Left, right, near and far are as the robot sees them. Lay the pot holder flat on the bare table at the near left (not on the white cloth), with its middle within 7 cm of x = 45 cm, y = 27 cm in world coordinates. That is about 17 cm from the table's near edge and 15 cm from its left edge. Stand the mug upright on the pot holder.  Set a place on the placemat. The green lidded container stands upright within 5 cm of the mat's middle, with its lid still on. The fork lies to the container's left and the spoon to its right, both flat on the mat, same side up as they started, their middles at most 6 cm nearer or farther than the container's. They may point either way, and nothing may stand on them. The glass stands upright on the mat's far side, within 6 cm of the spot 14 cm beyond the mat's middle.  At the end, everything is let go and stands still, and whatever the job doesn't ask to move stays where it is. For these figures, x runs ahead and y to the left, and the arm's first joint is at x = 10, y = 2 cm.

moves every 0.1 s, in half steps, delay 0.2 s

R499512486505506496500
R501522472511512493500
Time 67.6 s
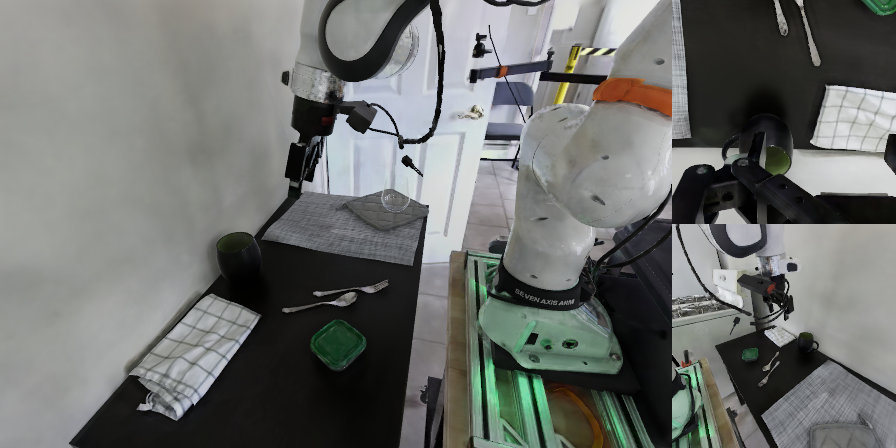C532 R481573392475597497479491403083e600466355

R500538451519520488491
R500550439527526486491
R498548450524524487493
R498552450524524487495
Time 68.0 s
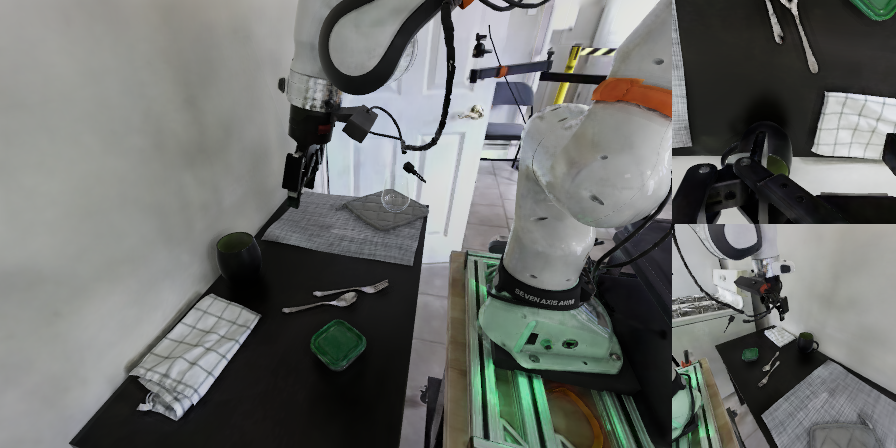C532 R481576386479598502474496404078e599466353

R497552451526526485495
R493546461522524488500
R494550452524526484494
R492550448525528482494
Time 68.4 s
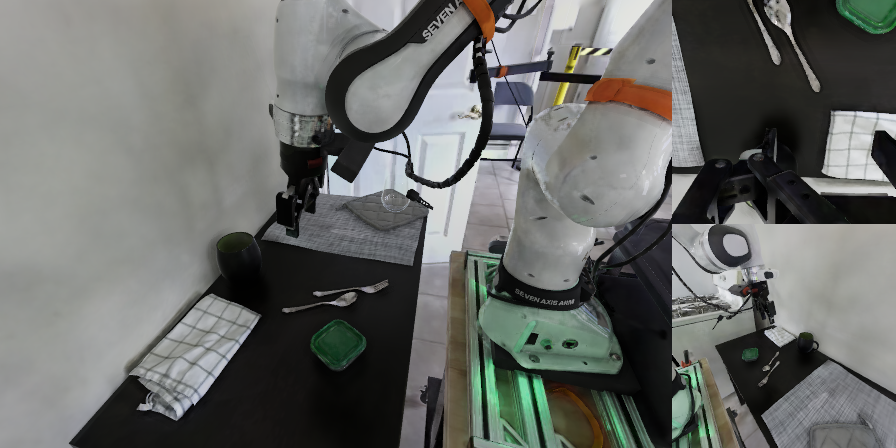C532 R482582377486598514465509407069e595465348

R490542454522524483495
R486544447521526480495
R484548446521526478495
R481544451520524479500
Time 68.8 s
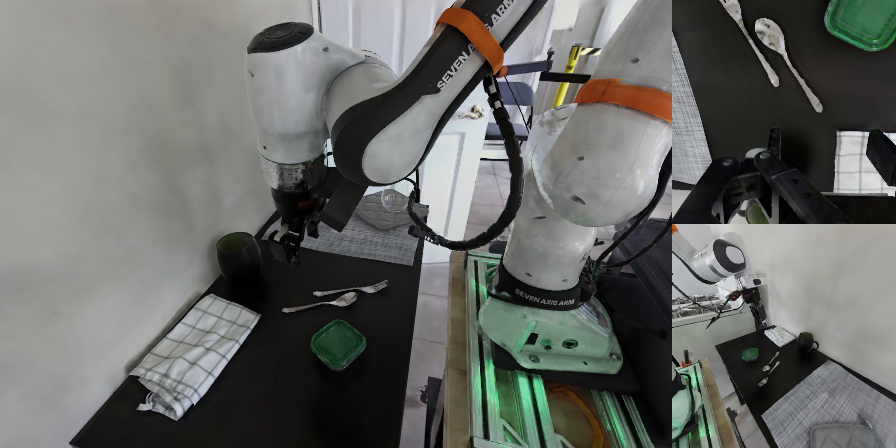C532 R483591367497596528455524414062e585464346

R481550444518526478494
R480556441519528477494
R480552445516524477495
R478558440517526475494
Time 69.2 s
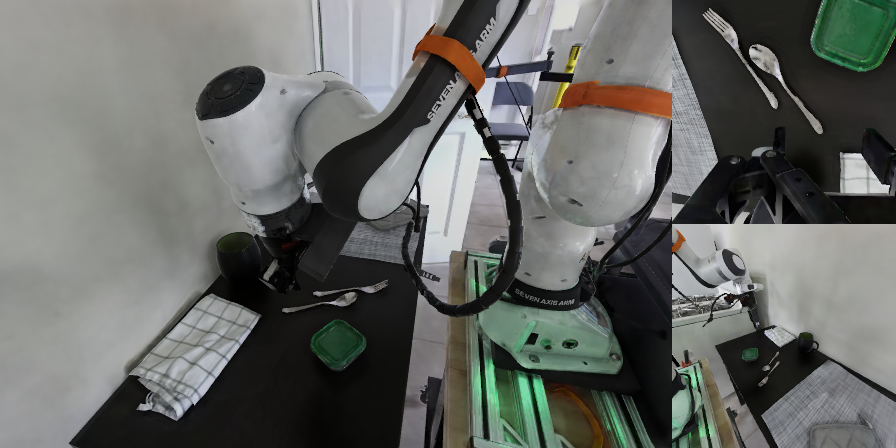C532 R484596360508593537450536421056e574464347

R480564436518526474494
R481560439517524475500
R480568436516524474494
R482568442516524474494
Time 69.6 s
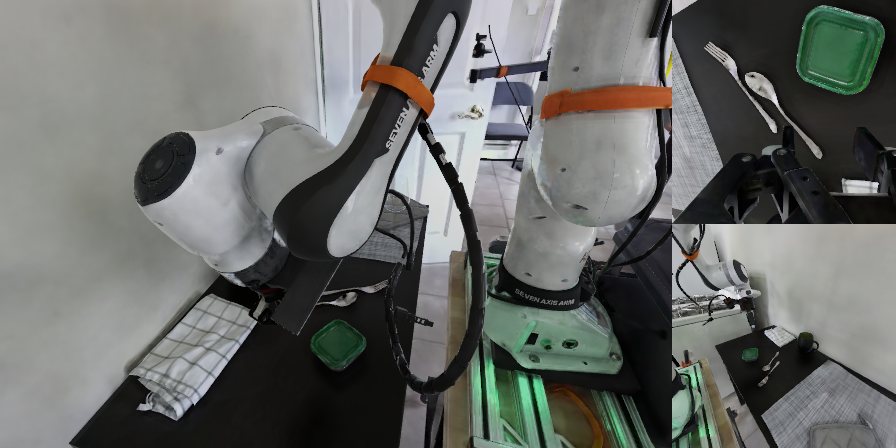C532 R484604351524586544446550432045e554469353

R482564449517522475500
R482550463514516481500
R485548479512514484500
R487540490512512488500
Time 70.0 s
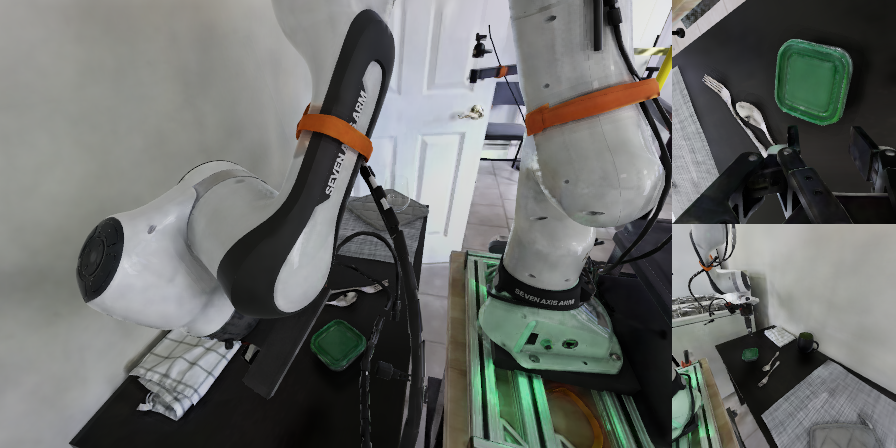C532 R484612343537581546446559440039e537477356

R489534498511510490500
R491528499510508492500
R491524499509506494500
R491520499509506494500
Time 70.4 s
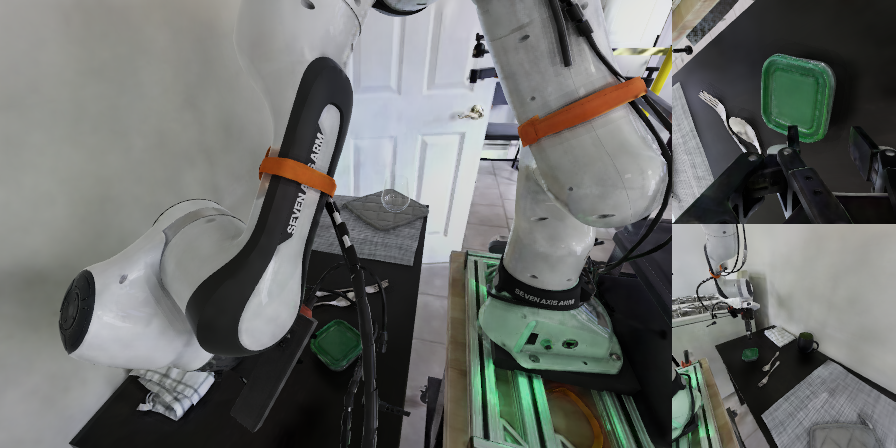C532 R483619340545576547447565445039e527485356

R490518501510506495500
R492516502510506495500
R492516502509504494500
R492510502508504495500
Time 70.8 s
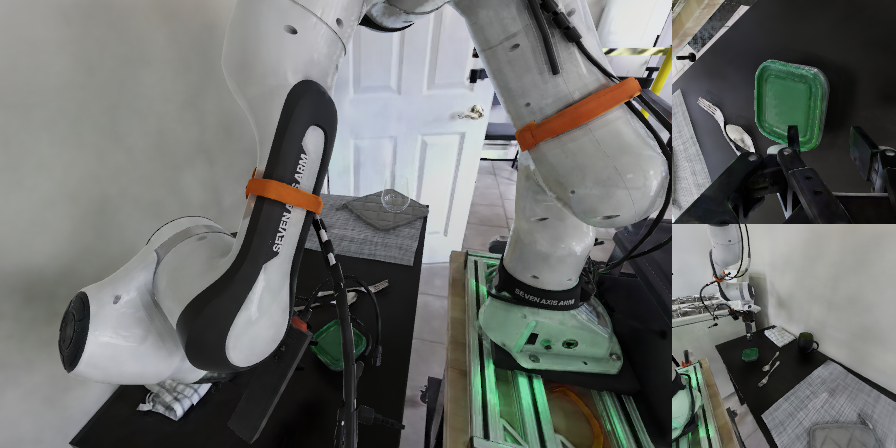C532 R484623339549574547448568448039e523489356

R492504502507502497500
R491500504507502500500
R491496504507502500500
R491496504507502500500
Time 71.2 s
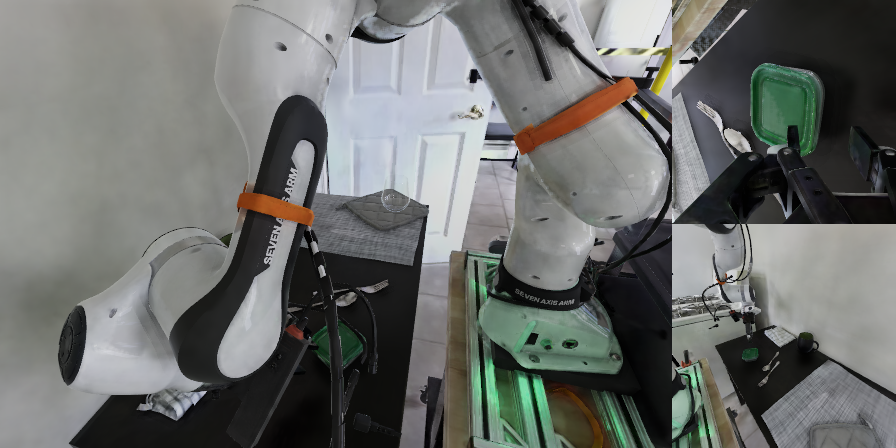C532 R484625339552572547449569449039e520492356

R491496504506500501500
R492498502
R495500501
hold
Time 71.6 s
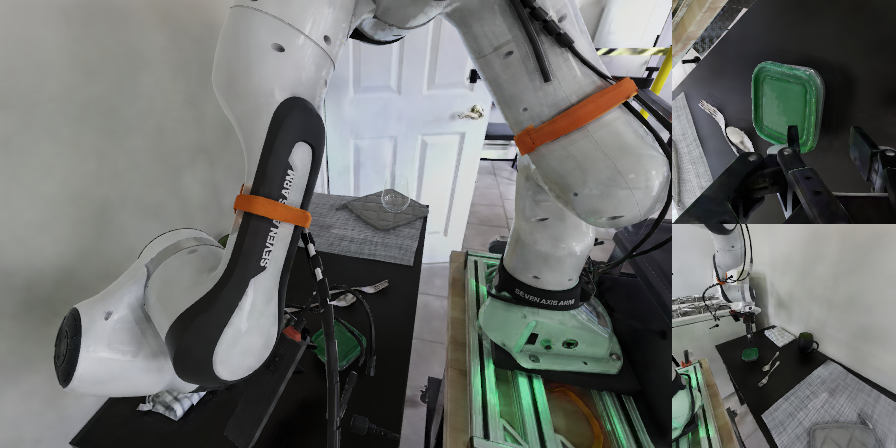C532 R483625339552571548449570451039e520492355

hold
hold
hold
hold
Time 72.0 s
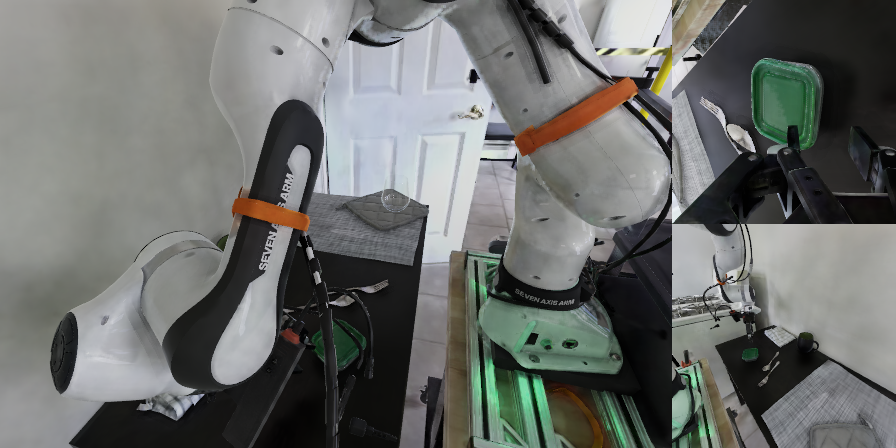C532 R483625339551571549448571452039e519493355

hold
R513512513500502500500
R523524524
R523526524
R529532522498502499500
R526532518
R526532516
R519524511495502504500
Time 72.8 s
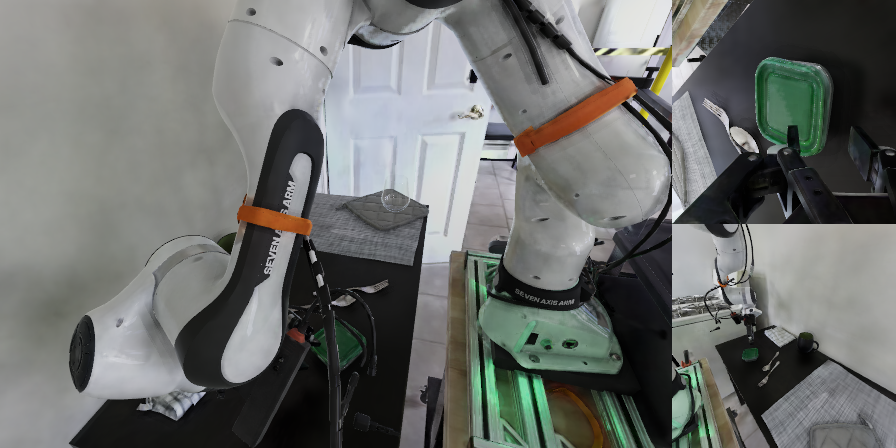C532 R485627343553569549449572453039e519493355

R517522510495502504500
R515520509495502504500
R517520510495502504500
R517520510495500504500
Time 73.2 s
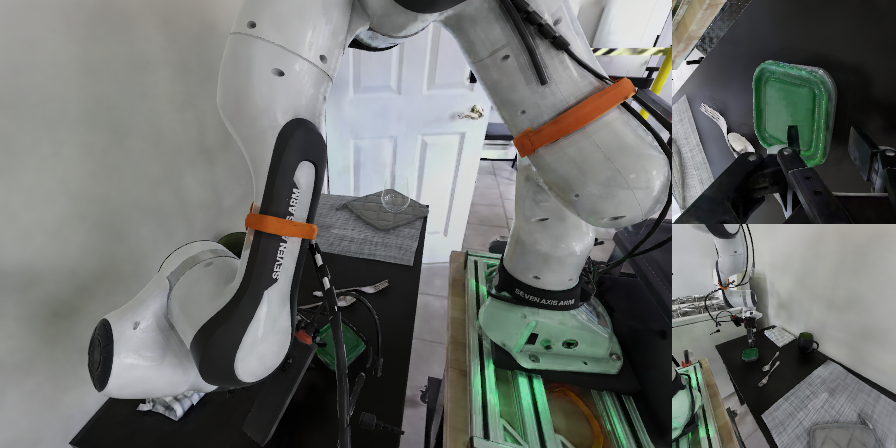C532 R487630344554569549449573454039e518494356

R518520509495500504500
R515518507
R513516506
R511514505495502504500
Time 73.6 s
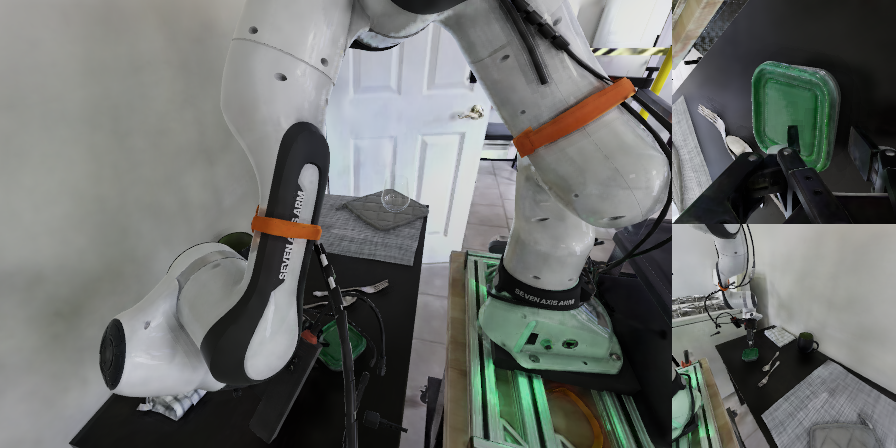C532 R489632346553569549449573454039e518494356

R511514505495502504500
R510512504
R509510501
R509510501
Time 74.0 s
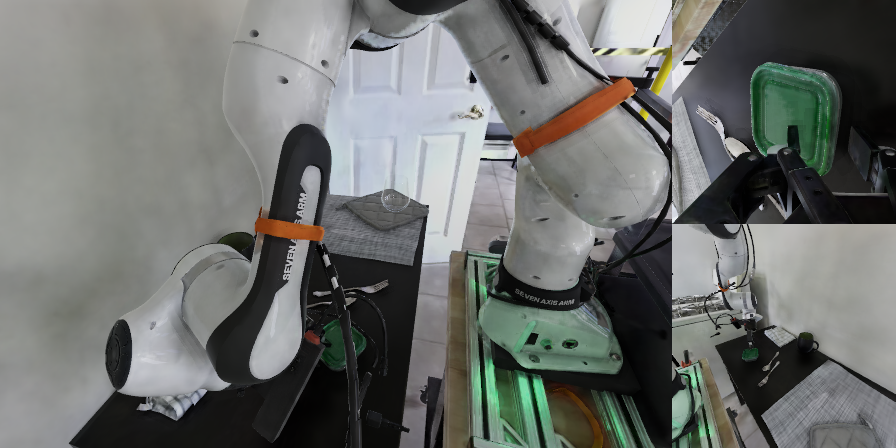C532 R489633346553569549449573454039e518494356

R509508501
R508506502496500502461
R506500501497500501461
R503496499499500502463
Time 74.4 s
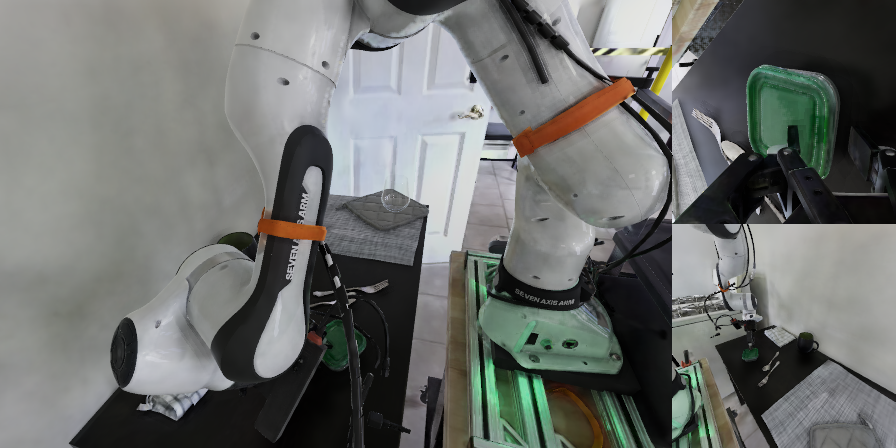C532 R490634346553570548448572453038e518494357

R501494498499500502472
R498498496499500502478
R499500495497500501479
R499502495497500501479
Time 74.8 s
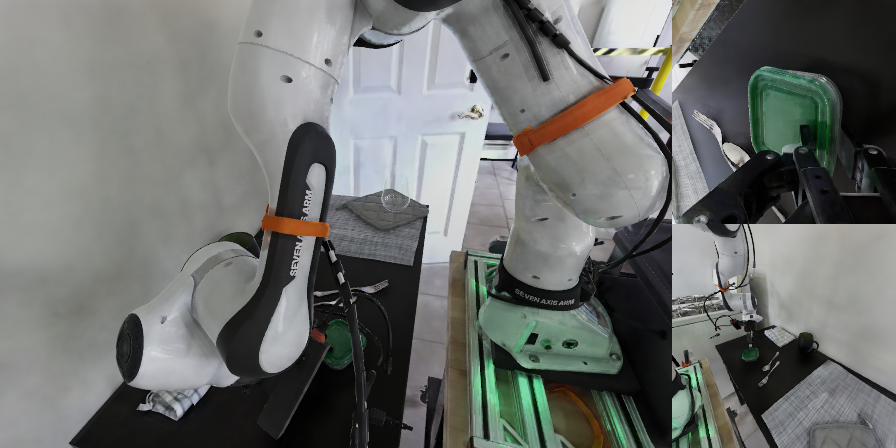C532 R490634347553570548448571453021e519493357

R499502495
R499502495
R499502495
R499502495
R499502497
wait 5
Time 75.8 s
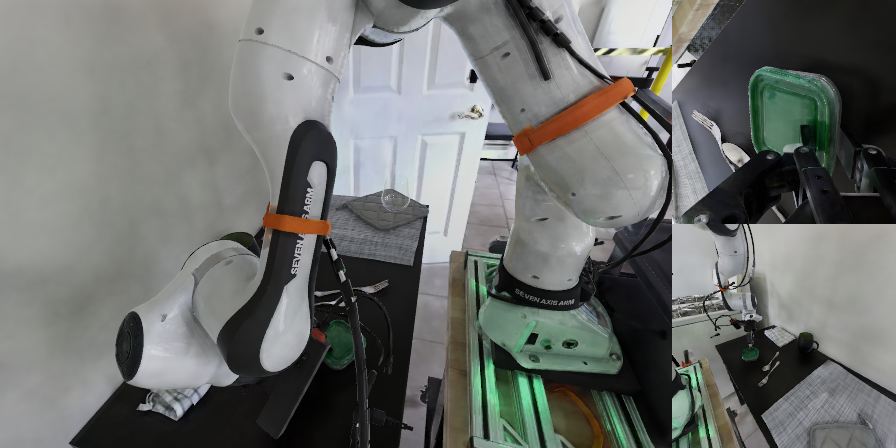C532 R490633347552571548448571453020e519493358

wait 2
R499478502
R500456504
R501426540
R506404579
R510406602500500496482
R517414611501500494485
R521428607501502494486
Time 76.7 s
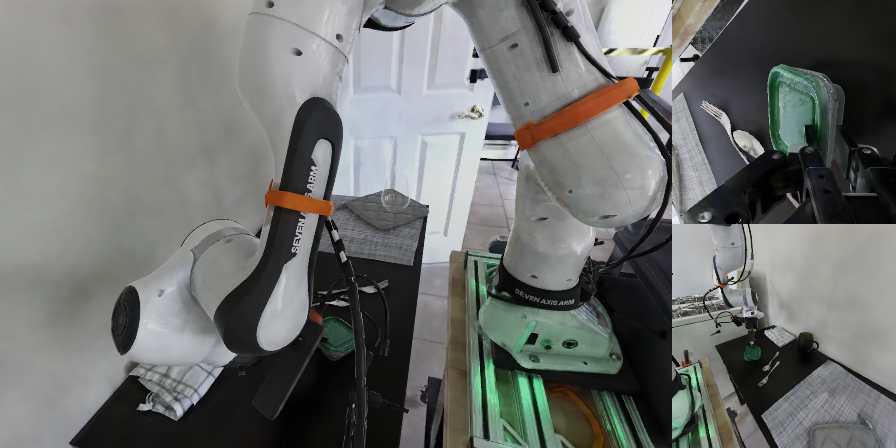C532 R488627351551572547446569452014e523488359

R522446579501500494486
R520454578503500495487
R517456583503498495490
R514456595503498495490
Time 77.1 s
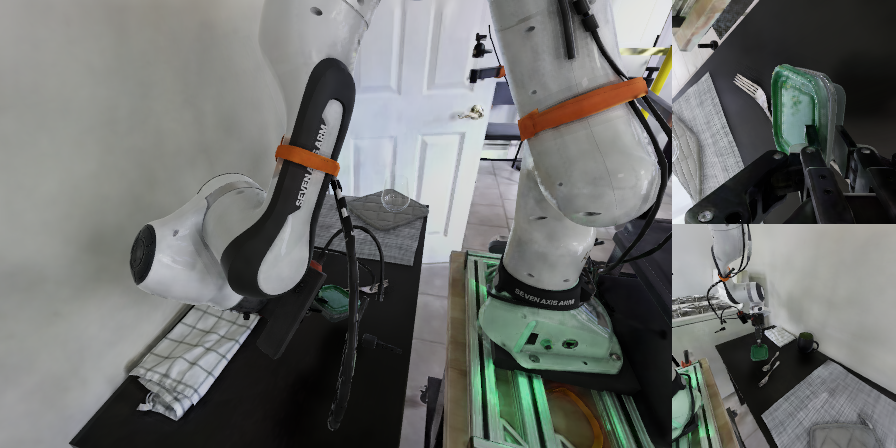C532 R489619365551572546446569452013e531482362

R511460582
R510462588
R510462591
R508462601503496495490
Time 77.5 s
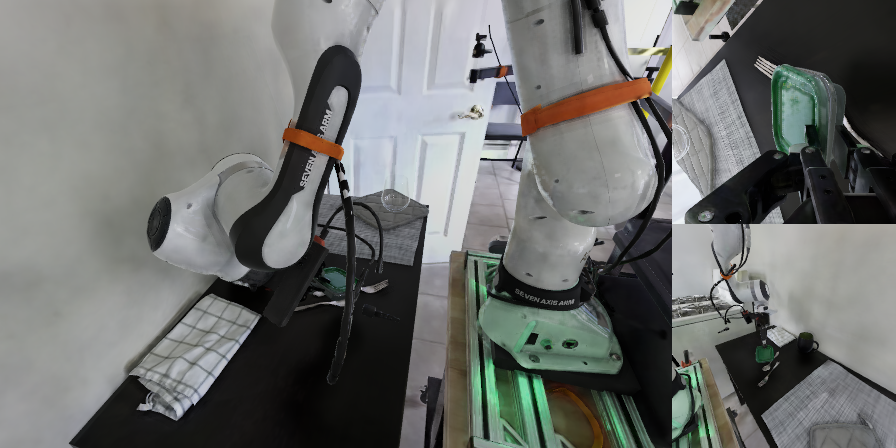C532 R490616376552572546445569453013e535479364

R510466583
R509468585
R510470591
R509470600
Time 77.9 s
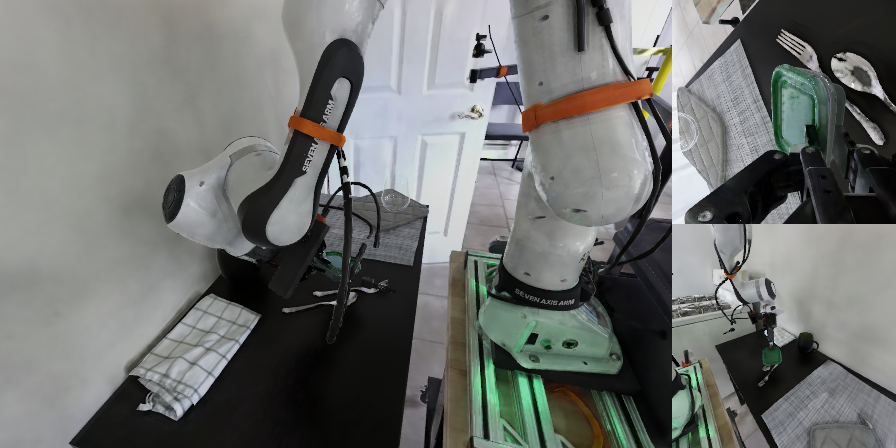C532 R491614388552572546446569453013e538477366

R510472583
R511476586
R510478591
R508478601502498497490
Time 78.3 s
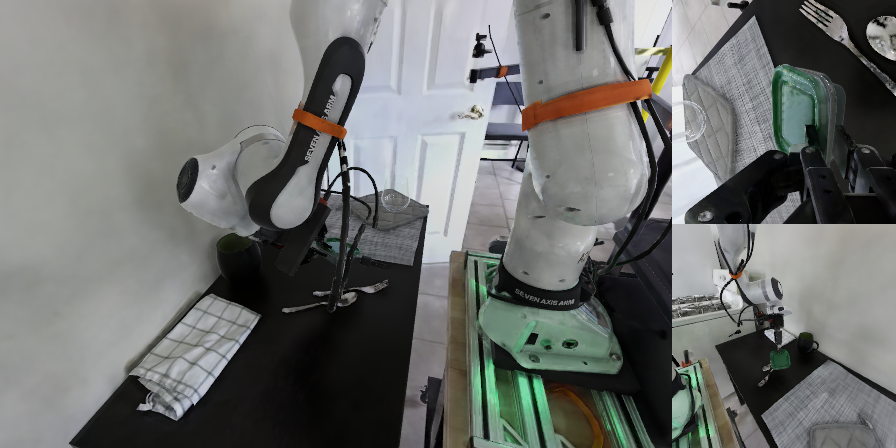C532 R491612400552572546446569453013e539477369

R509478585
R507482589
R505484592503498495490
R501486602503498495490
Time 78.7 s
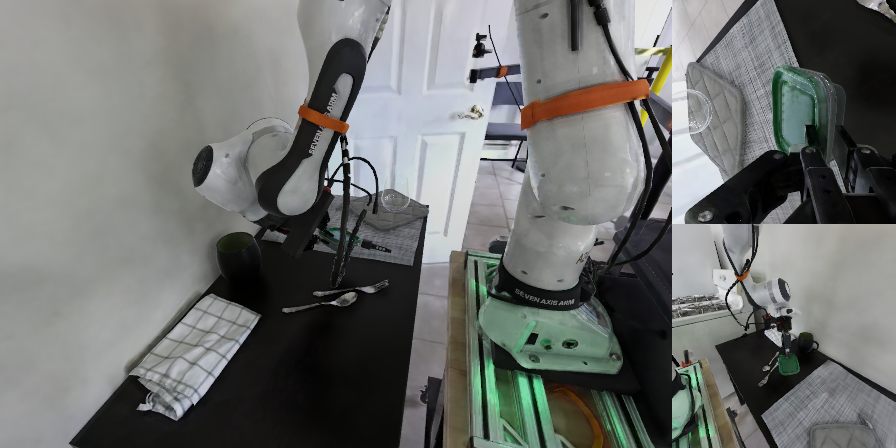C532 R492613410552572546445569453013e540477371

R499486586502500492490
R499494591502500492490
R496502594502500492490
R495508605502498492490
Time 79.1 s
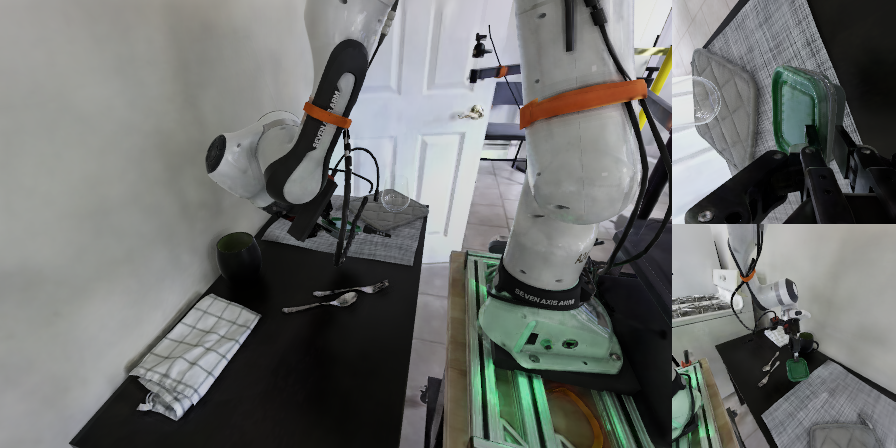C532 R494612423551573546445569453013e541477374

R495508588502500492490
R495512593502500492490
R495514596502500492490
R495518607502498492490
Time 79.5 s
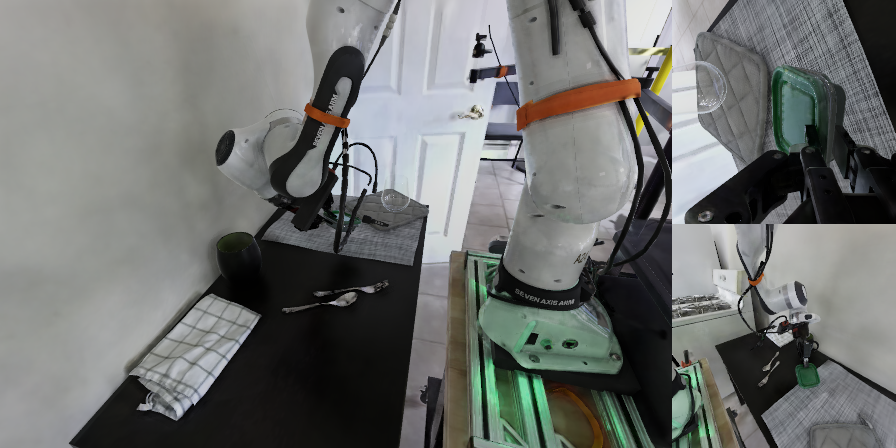C532 R494613433551573546445569453013e540479378

R496514591502500492490
R496520591502500492490
R495526593502500492490
R495530600502498492490
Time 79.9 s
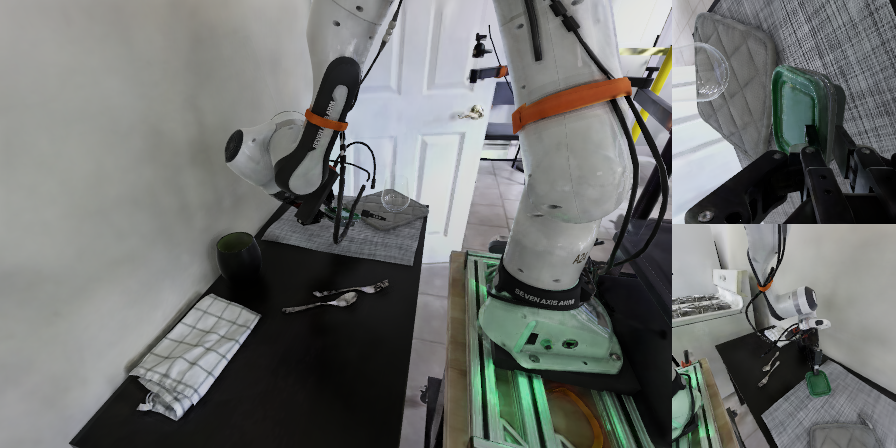C532 R495617445551573545444569453013e537482383

R495522584502498492490
R496528575502500492490
R495528562504500493490
R493528557505498491490
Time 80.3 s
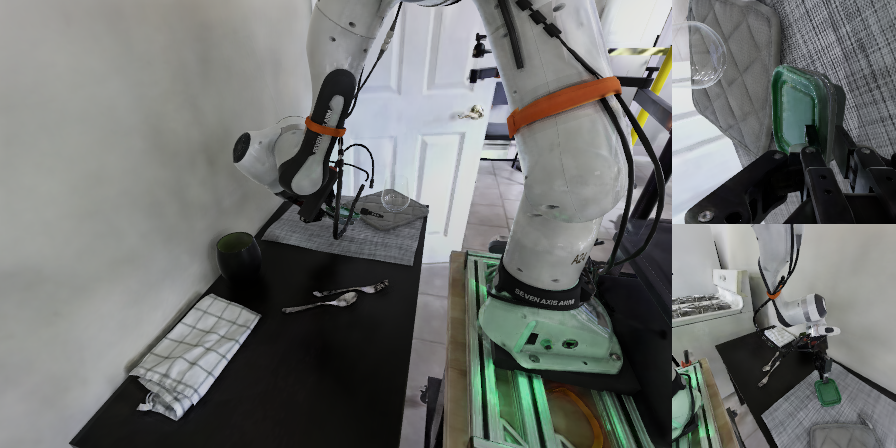C532 R495621454551573545444568453013e535486387

R494518548505498491490
R497518540505498491490
R495516535504500493490
R498520529504500493490
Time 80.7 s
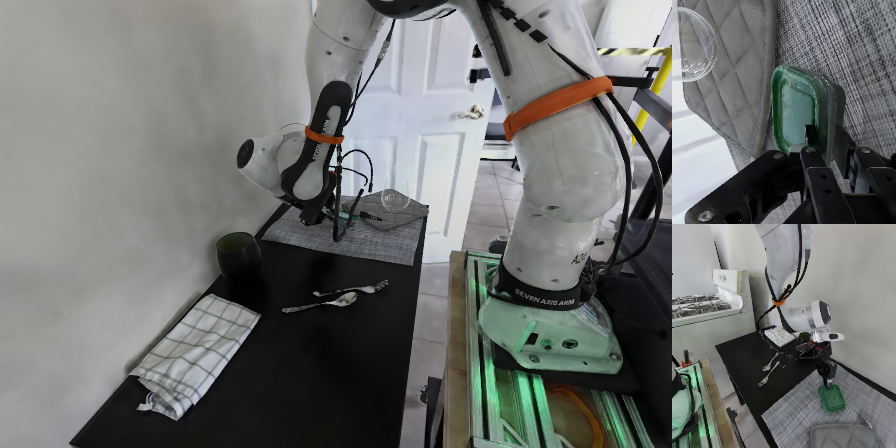C532 R495627460551573545444568453013e532491391

R499520528504500493490
R499526525502500492490
R499532525502500492490
R500534523502500492490
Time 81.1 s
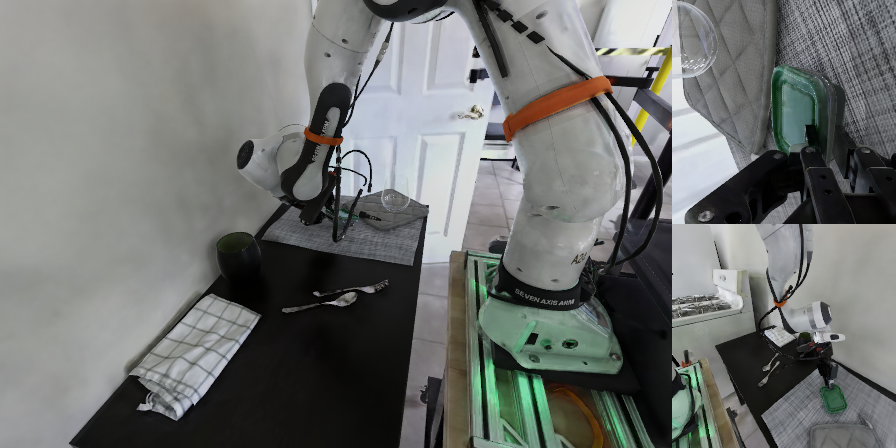C532 R494627461551573545445569453013e532491391

R500536523502500492490
R501540522502500492490
R501542522501500494490
R501542522501500494490
R501542522501500494490
R501542522501502494490
R502542520501502494490
R502542520501502494490
R502542520501502494522
R502542520501502494522
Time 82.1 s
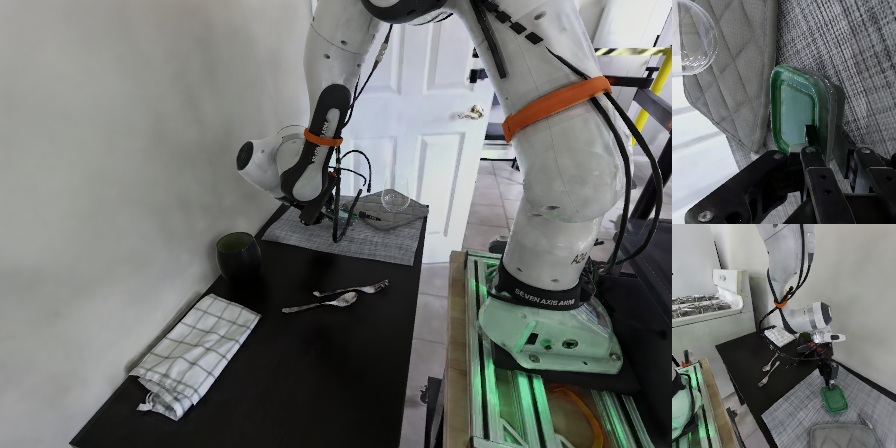C532 R494627461551572546445569453013e531492391

R502542520501502494521
R503526523504502493514
R496506521506502494506
R493490515507500497500
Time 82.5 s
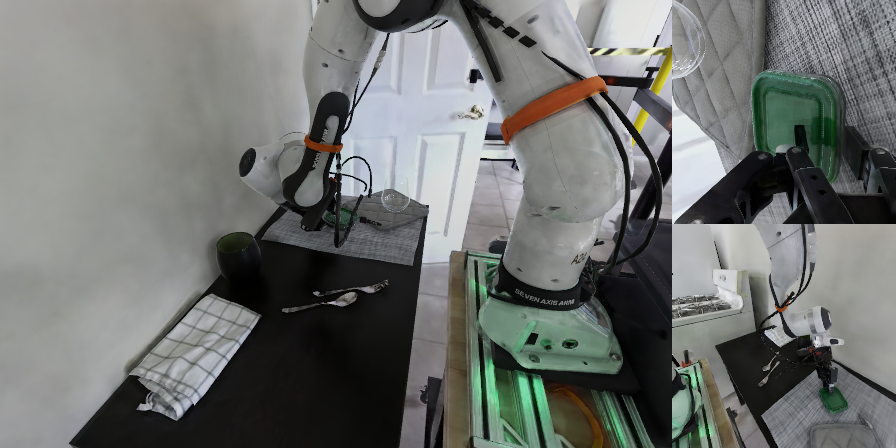C532 R495632461552573545446568451029e530494393

R494486506
R501486498
R504488498
R507490497
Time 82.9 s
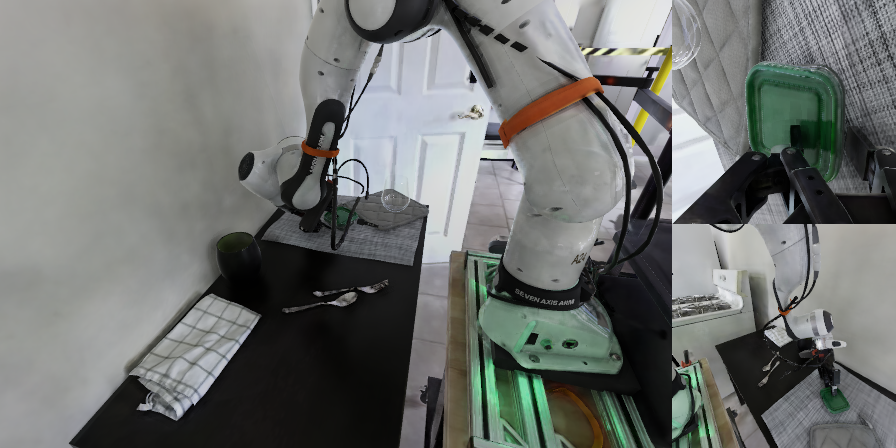C532 R494634464553572546446570453035e528497394

R505492499
R505492499
R505494499
R504494498
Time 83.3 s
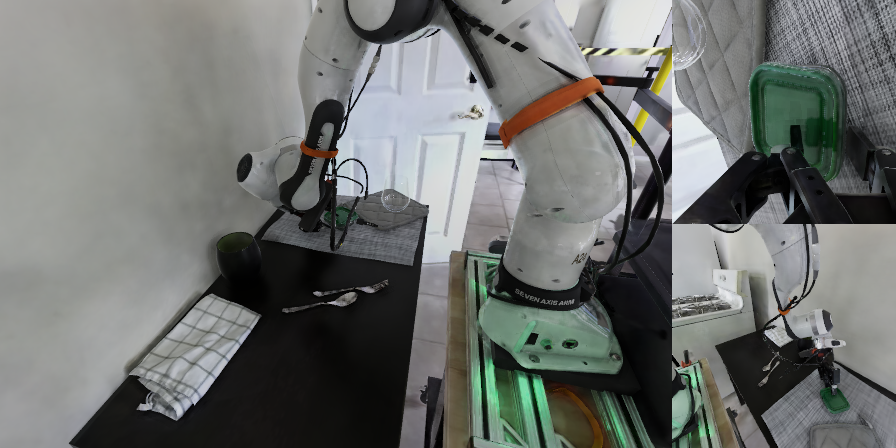C532 R494634464554570546447571454035e527497393

R504494498
R502494497
R503496495
R505498496
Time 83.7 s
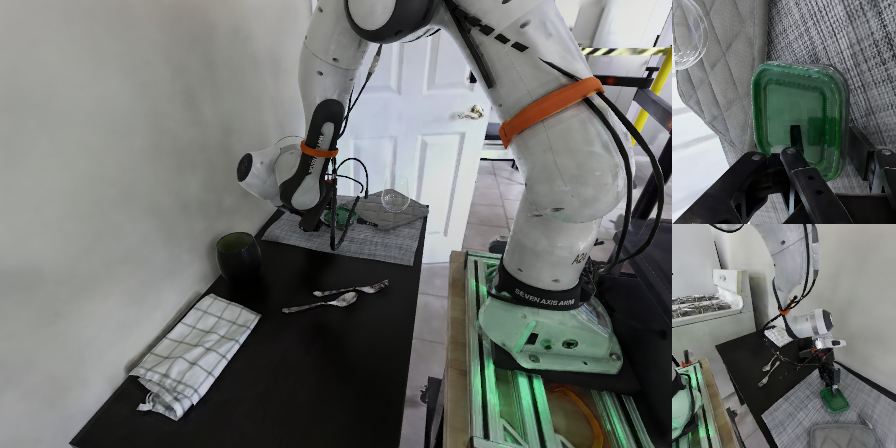C532 R494633464554570547447571454035e527497393

R505500496
R503500495
hold
hold
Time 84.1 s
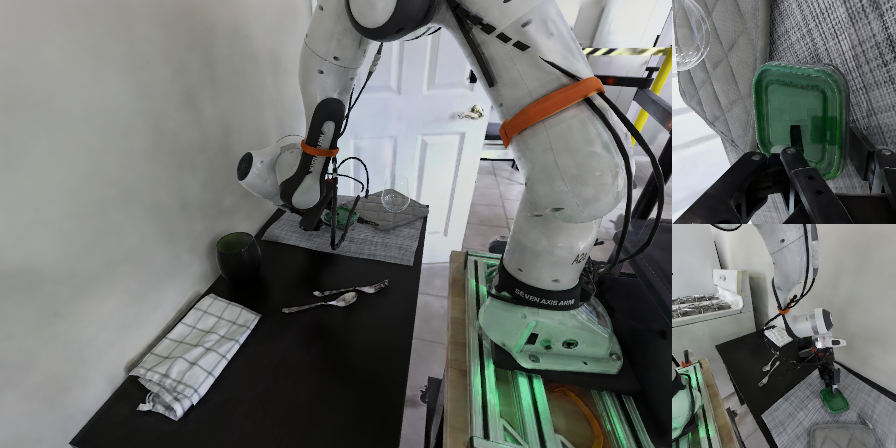C532 R494633464554570547447571454035e528497393

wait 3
R487484490
R477466481
R489428487487496506506
R511394493476494509506
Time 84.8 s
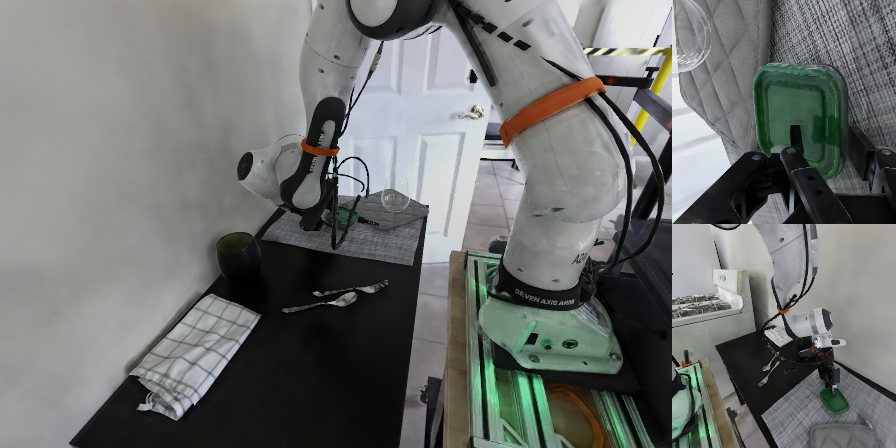C532 R494632464553570547447571454035e529495392

R552380506461492514512
R583380518452490517507
R605396527448488520513
R616412533447488521507
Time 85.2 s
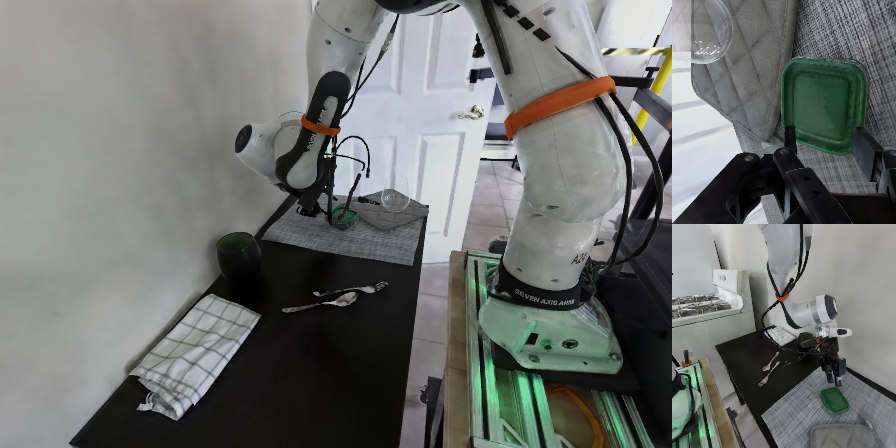C532 R493621463551574543446567448043e534489390

R603434530452488520513
R585450529458490519507
R569460528461490518505
R562472533463490518507
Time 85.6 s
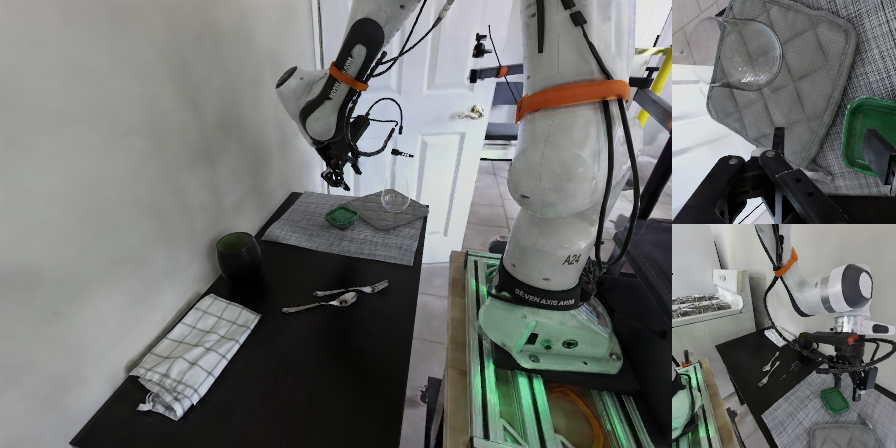C532 R513604471543587523443546431060e553476388

R563478539463492515507
R566480545464492513506
R568488553465494511507
R566496557465496511507
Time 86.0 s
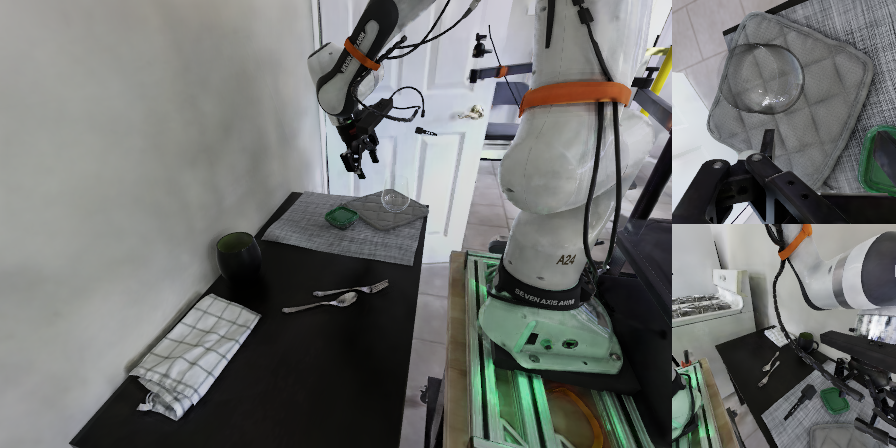C532 R523600475536593511443531424071e560473387

R559504557466496510506
R540512550471496508500
R523530542477496507505
R510542534480498506505
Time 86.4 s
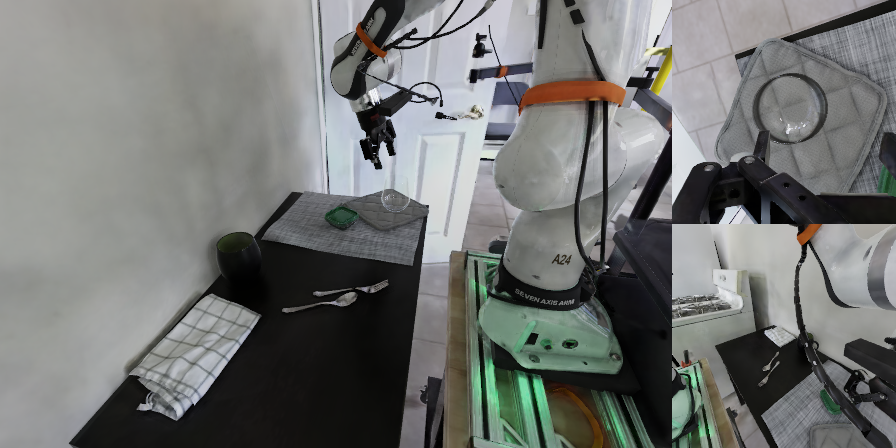C532 R537597480532595495443515419078e563474391

R504546528482498506500
R502542527485498505500
R500536526487498506500
R500530526489500507500
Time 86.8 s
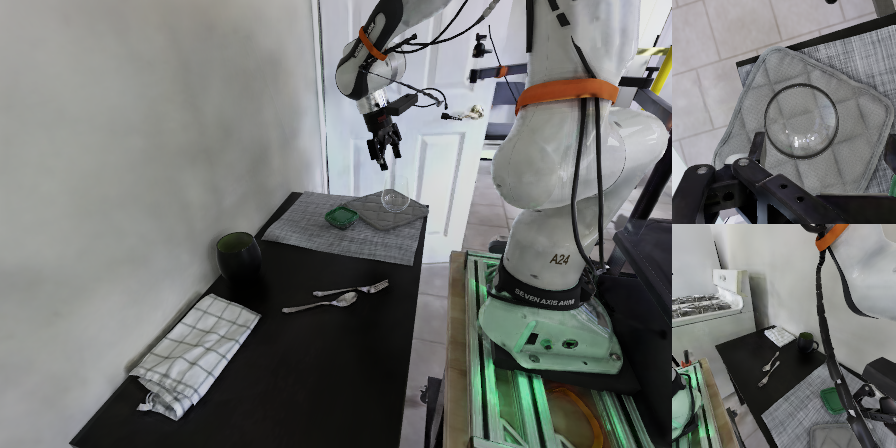C532 R541601483531594488444508418083e563477396

R499526525490500505500
R500524526490500505500
R500524523490498505500
R498522522490498505500
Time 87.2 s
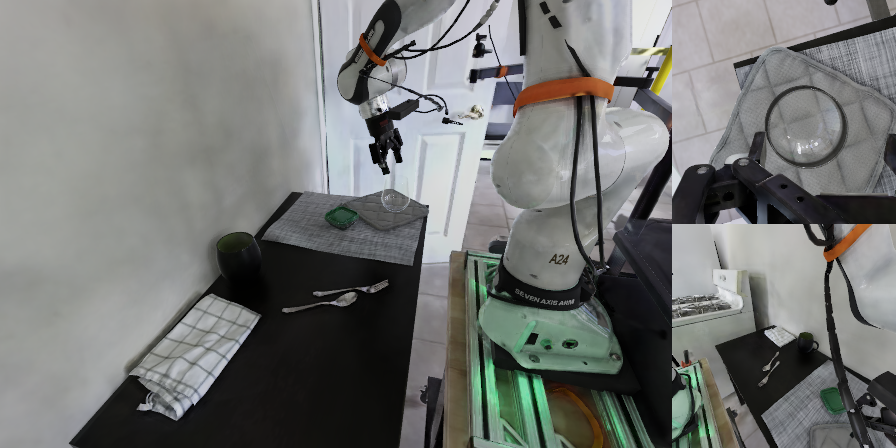C532 R542604483531594485444505418083e563479399

R496518521491500506500
R494514522492500505500
R492510521494500506500
R493508519494500506500
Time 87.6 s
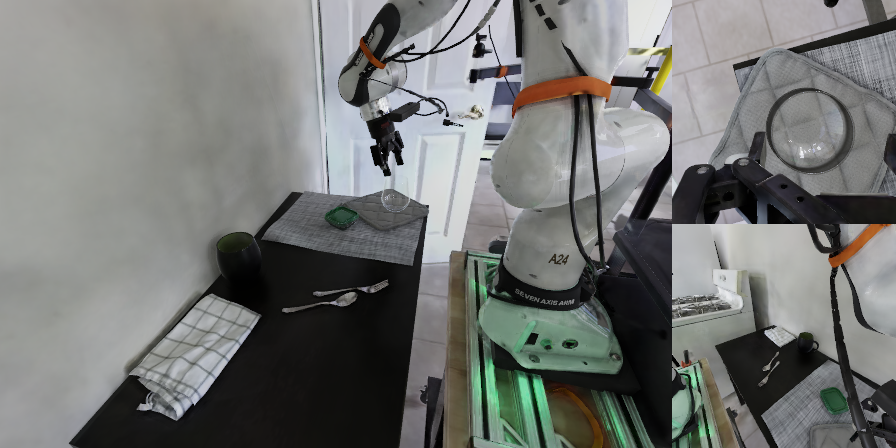C532 R544606484531594483444503417083e562480401

R493508519494500506500
R493508519495500504500
R494508517
R494508513
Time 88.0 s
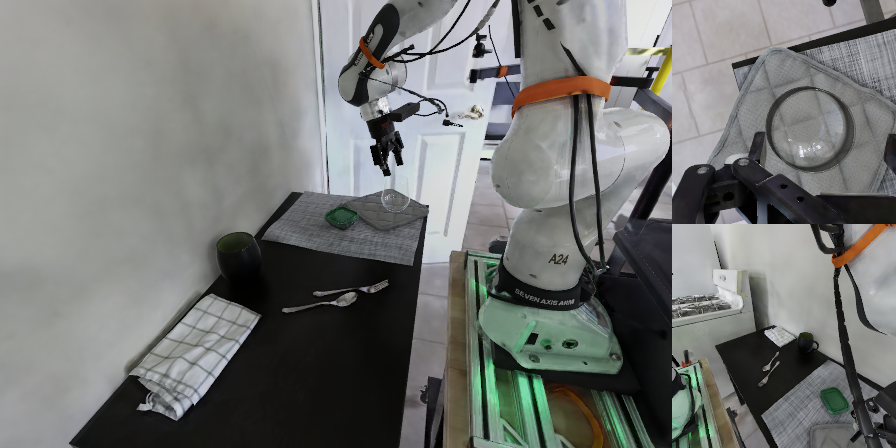C532 R543606484530594482444502417083e562481402

R496506507
hold
hold
R501496498
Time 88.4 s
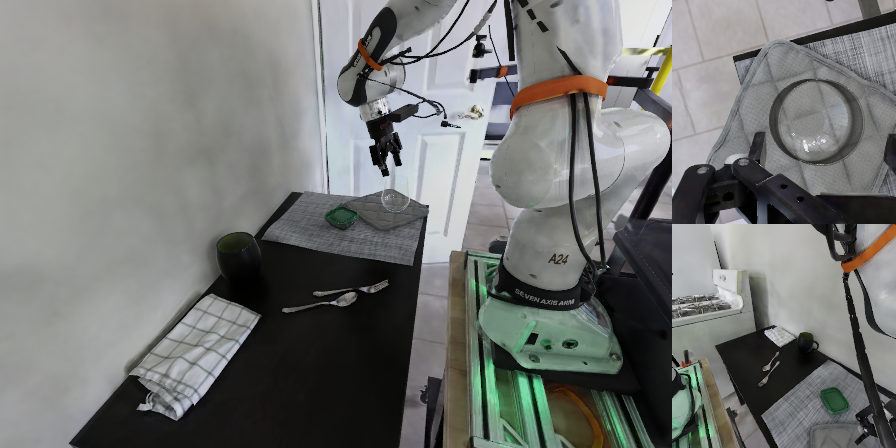C532 R543608487529594480444500417083e561483404

R502496497
R502496497
R502496497
R502496497
R502496497
R502496497
R500496496
R500496496
R500496496
R500498496
R500500496
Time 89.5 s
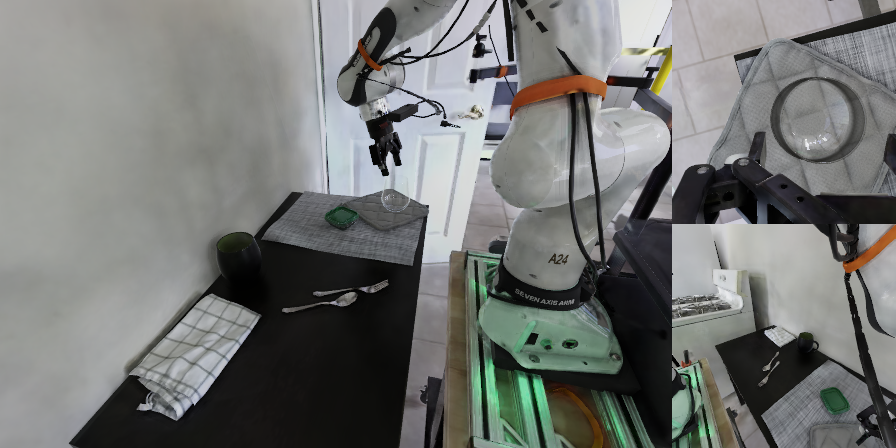C532 R543608487529594480444500417083e561483404

R500502496
R500502496
hold
hold
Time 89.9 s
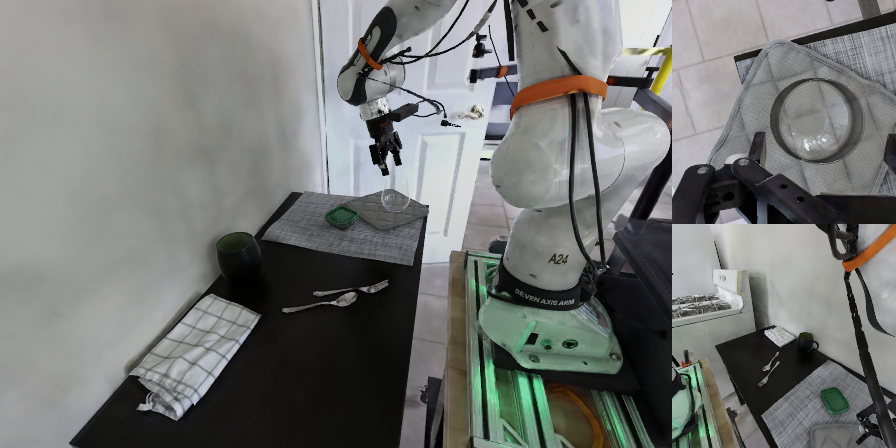C532 R543607487529594480444500417083e562483404

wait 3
R502518497
R506532494
R506534494
R508538498
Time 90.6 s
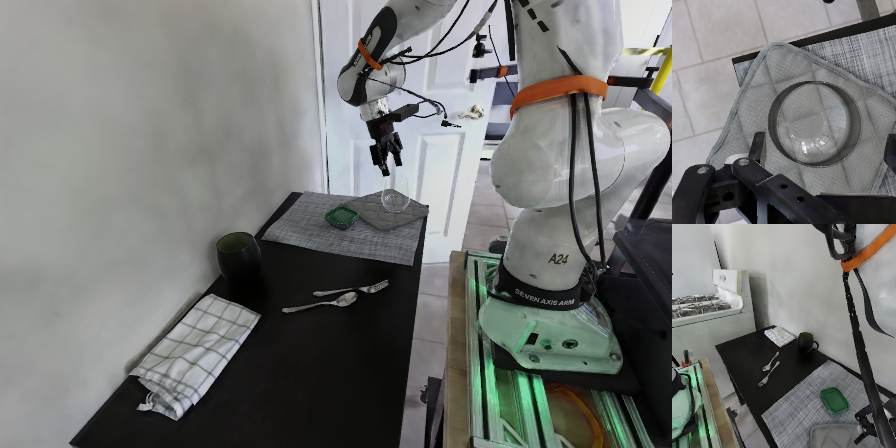C532 R543608486529594480444500417083e562483404

R508536502
R509536505
R507534507
R506534509
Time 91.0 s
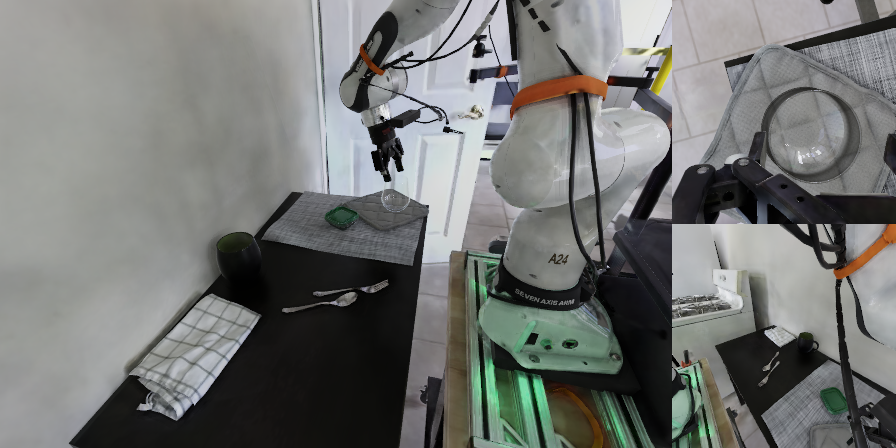C532 R544611484529594480444499417083e562483404

R505530510
R504528512
R504528512
R504526512
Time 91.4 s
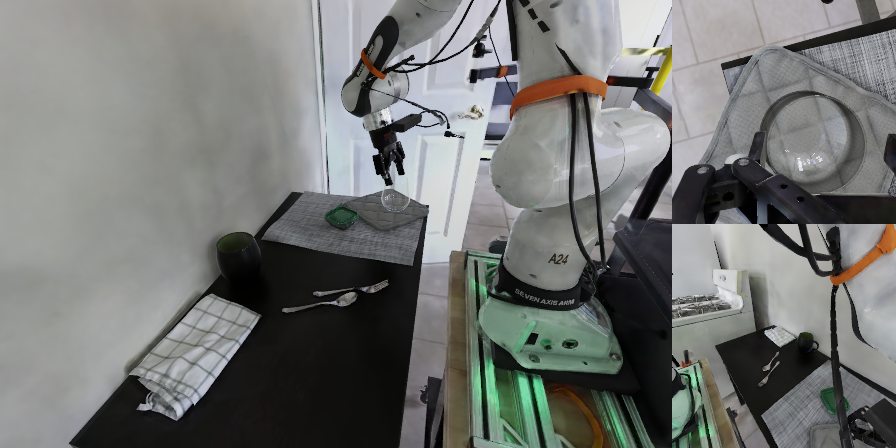C532 R545614483528594480444499417083e562483404

R504526512
R504524512
R503522511
R503520511
